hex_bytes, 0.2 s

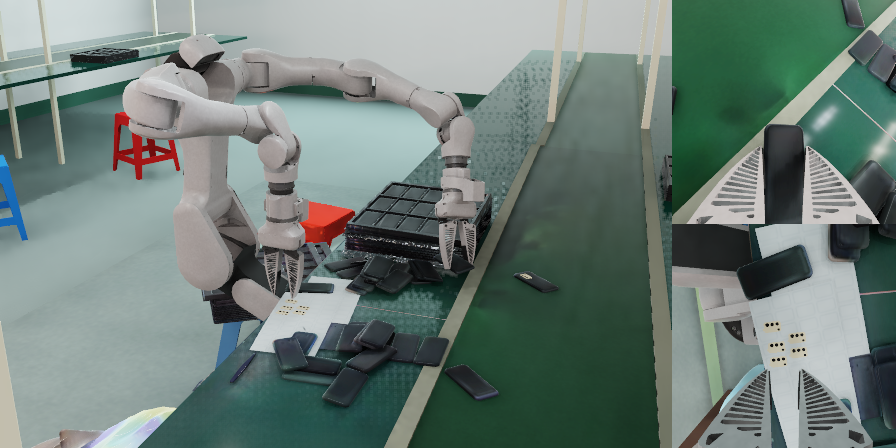R -118 733 1563, 0 100 0, 91 0 -42, 37. L 306 736 1728, 0 91 -41, -91 -17 -39, 52. Camera 799, 0 34 94, 100 0 0

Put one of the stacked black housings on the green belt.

800800800800800800B0085A79281386885E7979AE
